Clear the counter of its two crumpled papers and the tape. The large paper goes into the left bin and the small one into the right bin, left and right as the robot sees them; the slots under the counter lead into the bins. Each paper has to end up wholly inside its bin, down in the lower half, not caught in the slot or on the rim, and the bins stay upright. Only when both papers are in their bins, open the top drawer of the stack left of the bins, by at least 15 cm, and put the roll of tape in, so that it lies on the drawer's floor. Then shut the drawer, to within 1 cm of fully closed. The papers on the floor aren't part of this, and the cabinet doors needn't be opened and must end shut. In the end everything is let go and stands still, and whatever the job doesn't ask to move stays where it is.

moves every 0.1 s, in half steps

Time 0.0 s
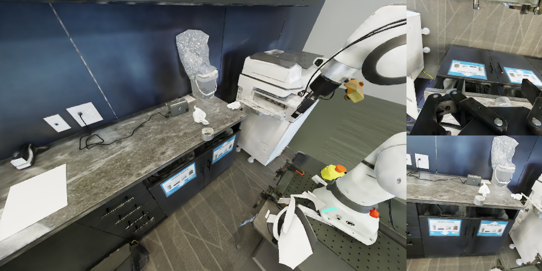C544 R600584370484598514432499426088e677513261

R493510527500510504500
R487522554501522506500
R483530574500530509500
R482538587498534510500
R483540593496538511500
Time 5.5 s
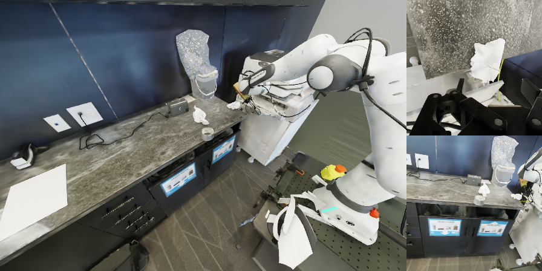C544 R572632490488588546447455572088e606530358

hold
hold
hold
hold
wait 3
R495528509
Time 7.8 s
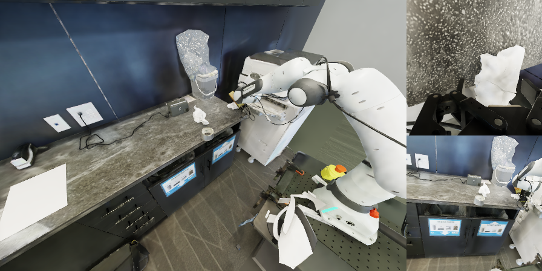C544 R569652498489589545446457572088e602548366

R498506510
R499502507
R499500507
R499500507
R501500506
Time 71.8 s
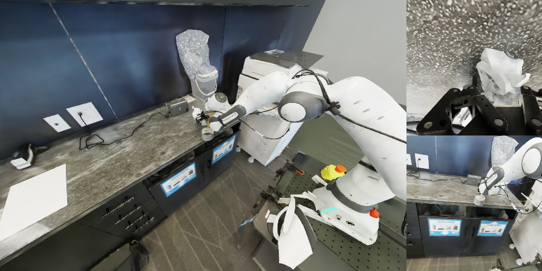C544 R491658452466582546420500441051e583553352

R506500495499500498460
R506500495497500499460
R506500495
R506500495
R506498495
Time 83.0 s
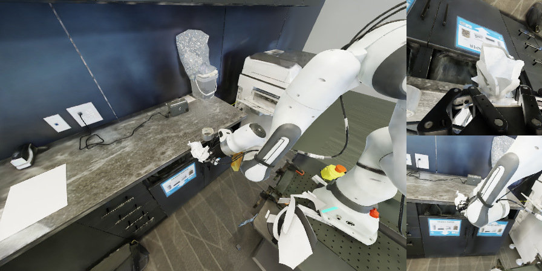C544 R500653356447582522454494411050e589517321

R495578502501522506490
R493582503499524507490
R492590506500528509490
R494574507501524506490
R493580503501524506490
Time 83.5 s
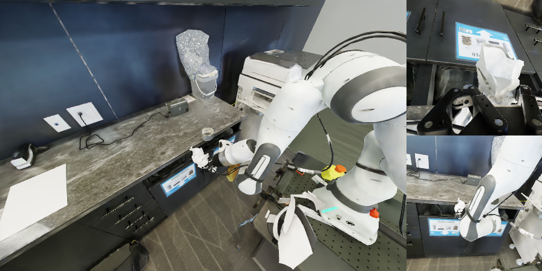C544 R499667355447580527443490418050e578530321

R493582503499526507490
R493590503500528509490
R495574502501522506490
R489578509501524508490
R481580517500526509490
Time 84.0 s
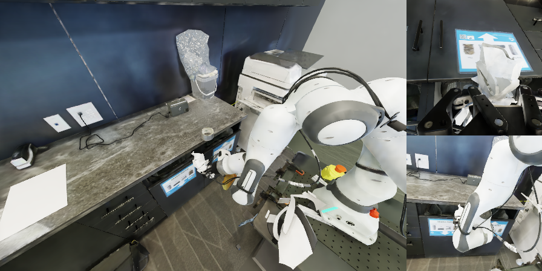C544 R497682355447579532433485427050e569544320

R476586524500528511490
R480566520501522508490
R471548537503518507490
R458530554503516507490
R447520572503514507490
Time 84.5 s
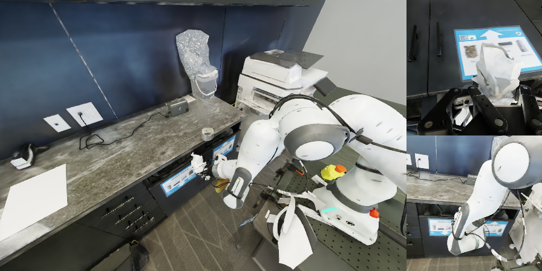C544 R491692359446576537427480434050e565558320

R458514563502512504490
R459514569501512502490
R459512574501510502490
R452510579502510504490
R463510565501508502490
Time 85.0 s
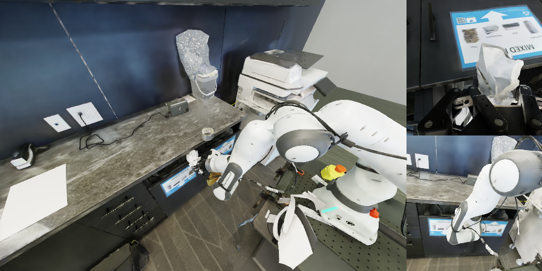C544 R482692372444573540425477438050e564564323

R460512566504508505490
R456512568508508507490
R454512569509506511490
R450514575511508515490
R447516581515508519490
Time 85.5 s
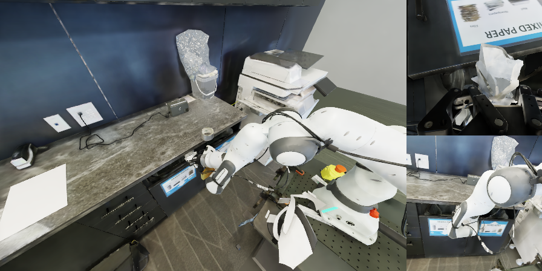C544 R473693383440566545425475439050e564574326

R457514565514506516490
R458514563516504515490
R461514555517504512490
R462510552516502510490
R471508542512502508490
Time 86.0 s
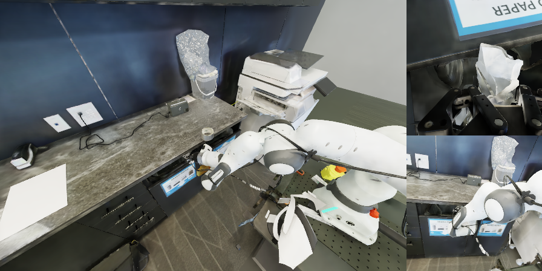C544 R465694393436557551427473437050e566588327

R475510533511502506490
R478510530511502504490
R480510529510502502490
R482510523508502499490
R483510521508500499490
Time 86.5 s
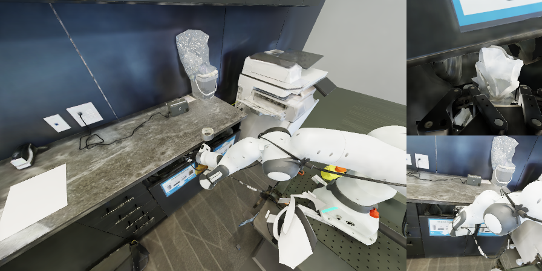C544 R462695398433552553428473436049e568598327

R484508518507500497490
R486508517507500497490
R488508517507500497490
R492508510505500498490
R496506506
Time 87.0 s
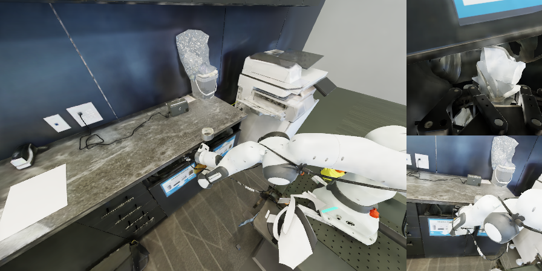C544 R460696401432550554429474435049e570604326

R500506504
R502504504502502495490
R502504505502502495490
R502504505502502495490
R502504504502502495490
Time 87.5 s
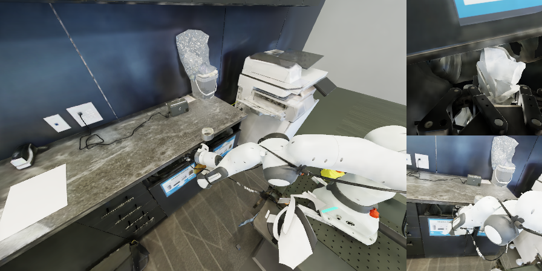C544 R459696401433550555428475435049e570605326

R503504501
hold
hold
hold
hold
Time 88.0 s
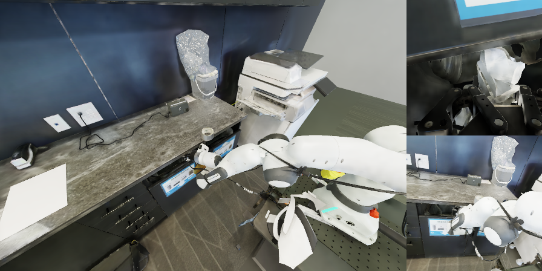C544 R460697401434551555428476435049e570605325

hold
hold
hold
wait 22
R500500500500500500540
R500500500500500500540
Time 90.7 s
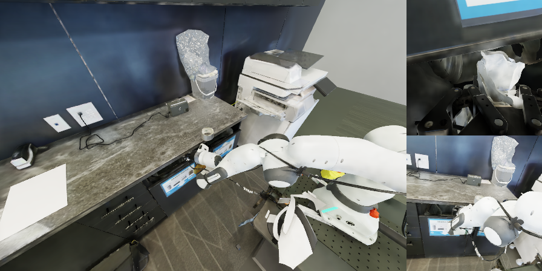C544 R460697401434551555428476435053e570605325

R500500500500500500539
R500500500500500500531
R500500500500500500522
R500500500500500500512
hold
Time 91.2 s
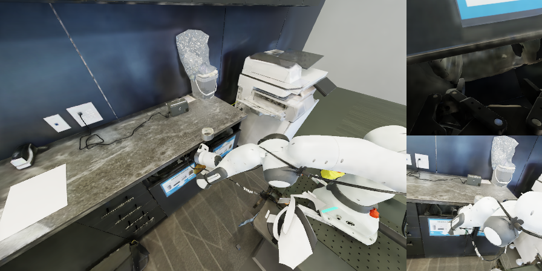C544 R460697401434551555428476435089e570605325

hold
hold
hold
hold
hold
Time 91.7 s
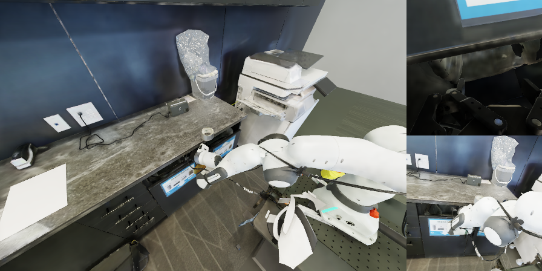C544 R460697401434551555428476435088e570605325

hold
hold
hold
hold
hold
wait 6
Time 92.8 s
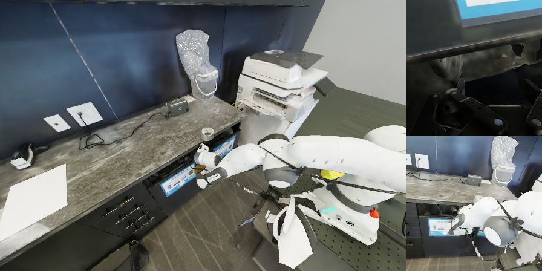C544 R460697401434551555428476435088e570605325

R519490478500496496472
R538480457500494491472
R553472437501490488475
R562464424502488484485
R570460416501486482495
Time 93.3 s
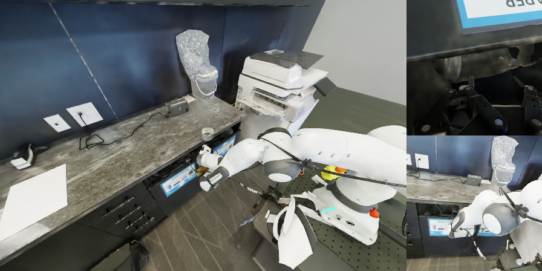C544 R464694395434552554429479433060e567594325

R578458415502486479500
R584454414502482475500
R586452413503480472500
R587450415503478472500
R596432415503476468500
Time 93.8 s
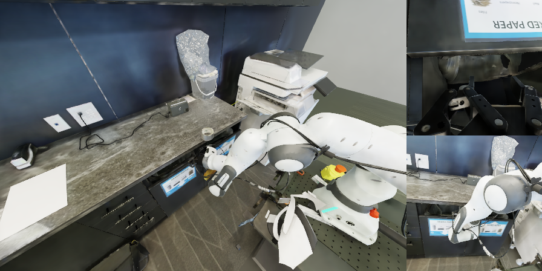C544 R475689382436559550433489427060e564573323

R606418413501474464500
R601388432500476465500
R594366451497480469500
R583352476492486473500
R575346495492490477500
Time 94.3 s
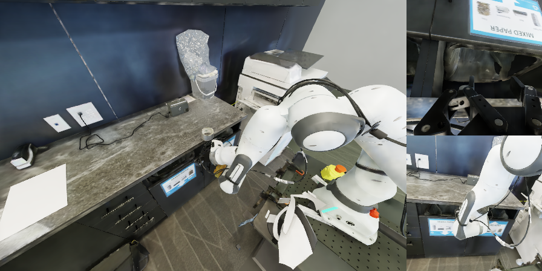C544 R486670374441568544439498421060e569546321

R569344506491492480500
R567346512490494483500
R565352519490494483500
R563354524491494484500
R561382543492494486500
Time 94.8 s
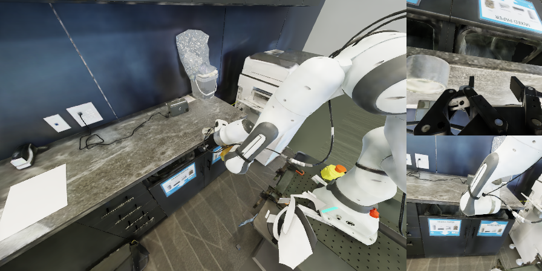C544 R494643378447576539440499420060e585520319

R559412557494496487500
R554440566495496489500
R540468550499496492500
R531482545499496494500
R523490536500496496500
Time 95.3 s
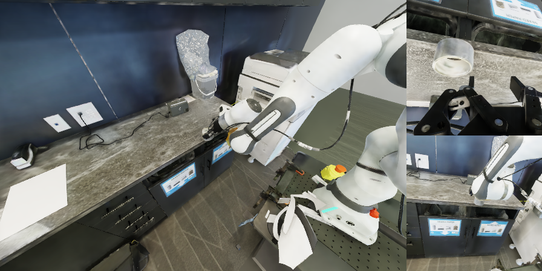C544 R501633389451579537439499421060e597511322

R517492534
R514490535
R510488533499496498500
R507486530
R504484529
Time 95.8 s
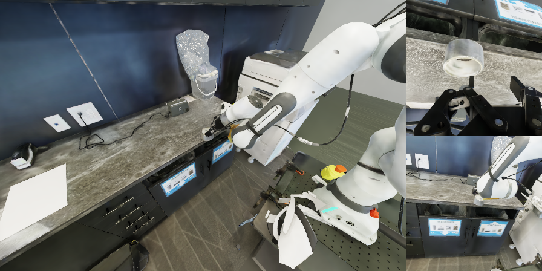C544 R505633393452580536439499421060e599510325

R502484528501496497500
R502486528
R501488526
R499490522
R497490519
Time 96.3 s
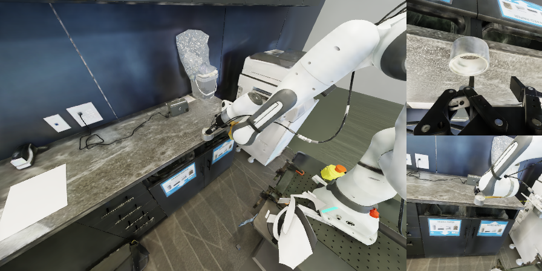C544 R506633396453581535439499421060e601510327

R495490513
R494490511
R496492511
R496492511
R498492510
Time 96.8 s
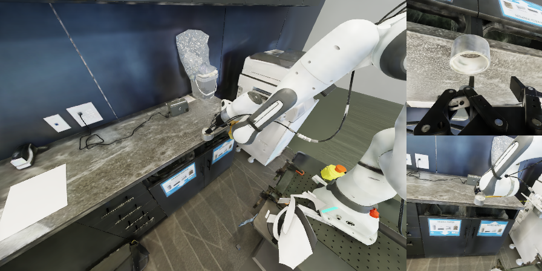C544 R505632397453581535440500420060e601510327

R499494507
R499498503
hold
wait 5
R484522514
R469544525
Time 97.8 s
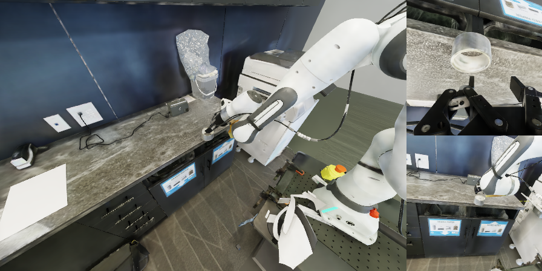C544 R505632398453581535441500419060e601511328

R454562534
R456560533
R460564529
R469562523
R475556518
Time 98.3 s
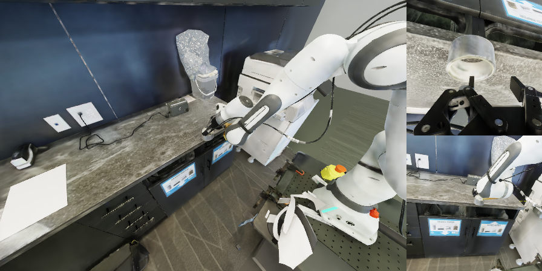C544 R500641401454582534441500419060e595517333

R479546516
R482538513
R483532512
R484528509
R486528508
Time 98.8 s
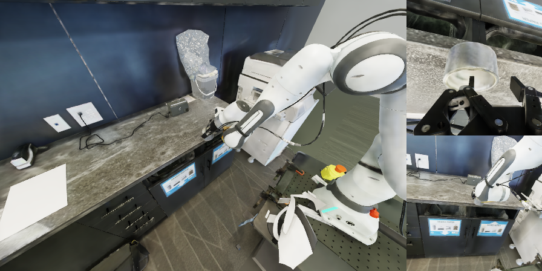C544 R499647402454582534441500419060e591521335

R488526508
R490526507
R490524507
R490518507
R490512507
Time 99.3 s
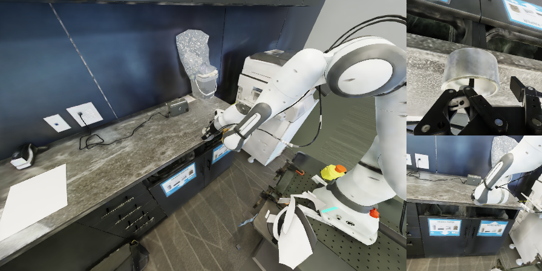C544 R499651402454582534441500419060e590524336

R490508507
R490506507
R492506506
R495506502
R496504502
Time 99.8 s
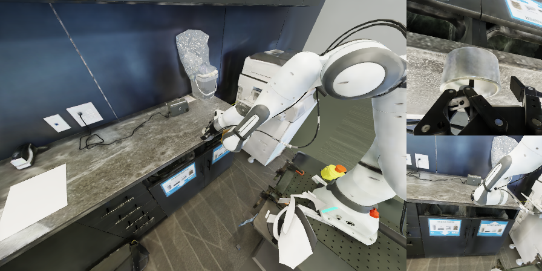C544 R498651403453581535441500419060e589525337

hold
hold
hold
hold
hold
hold
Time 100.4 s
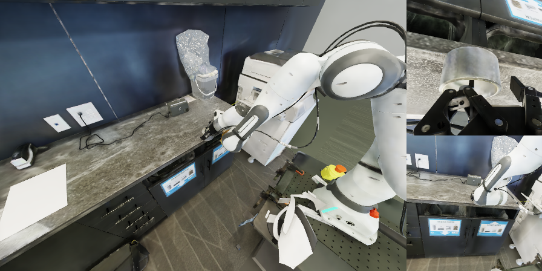C544 R498652403452580535440500420060e589526337

R502498499499500498460
R502498499499500498460
R502498499499500498460
R502498499499500498460
R502498499499500498463
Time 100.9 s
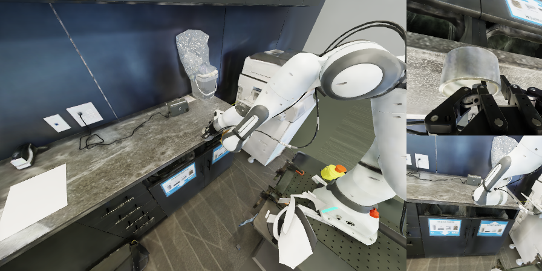C544 R498652403452580535440500420023e589526337

R502498499499500498473
R502498499499500498482
R504498498499500498487
R504498498499500498487
R502498499500500500487
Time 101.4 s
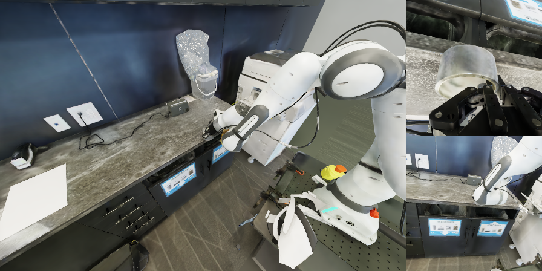C544 R498652403453581535440500420013e589525337

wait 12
R504480498
R504458498
R513434490
R524418480
R547406463
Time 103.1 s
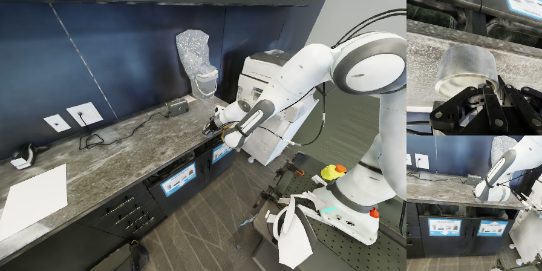C544 R498642403451579536440500420013e593520335

R565398449
R556426455496500495490
R541456464496500495490
R524484476496500495490
R512500488
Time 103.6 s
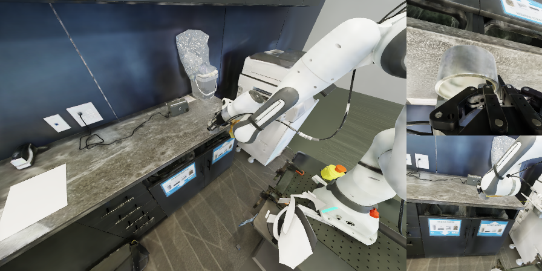C544 R506631398452580536441500420013e602510328

R504506494
R498506496
R495502498
R496500500
R495498502
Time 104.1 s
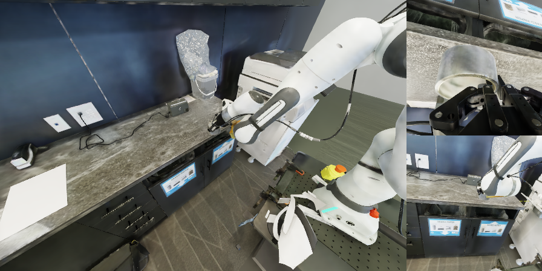C544 R506632397453581535441500419013e602509327

R495498504
R495496504
R495498504
R497498503
hold
